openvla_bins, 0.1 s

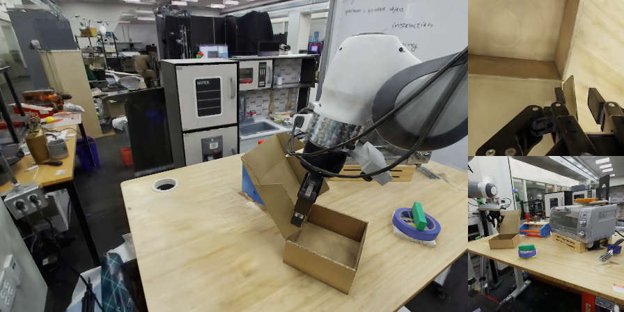R 137 126 495, -20 90 39, -43 28 -86, 28. Camera 475, 0 -90 -44

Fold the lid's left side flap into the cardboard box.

128 128 128 128 127 128 85
